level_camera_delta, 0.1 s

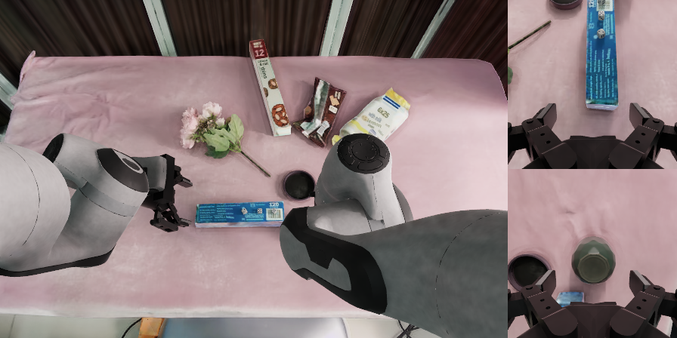R 140 764 218, 0 100 0, 3 0 -100, 85. L -168 789 267, 50 87 3, 3 2 -100, 85. Camera 872, -2 91 41, 100 2 0

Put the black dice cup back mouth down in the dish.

R500500500500500500499 L494479486498500500499
